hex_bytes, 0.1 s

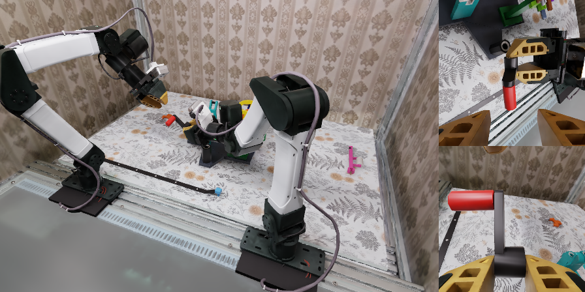R -101 441 728, -81 18 56, 52 -23 82, 22. L -183 354 735, 66 75 -9, 59 -58 -56, 40. Camera 598, 0 58 82, 100 0 0

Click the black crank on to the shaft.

8007F48058098007F8FFF7F37FD80D7FB7F27F7919
